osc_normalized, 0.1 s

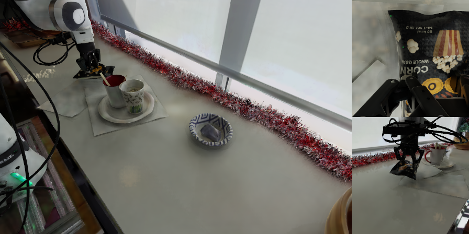R 394 310 49, 0 2 -100, 86 51 1, 45. Camera 132 -534 494, 52 53 -68, 73 -68 3

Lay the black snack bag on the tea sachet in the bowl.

[0.039, -0.084, 0.106, -0.005, -0.002, -0.031, 0.89]
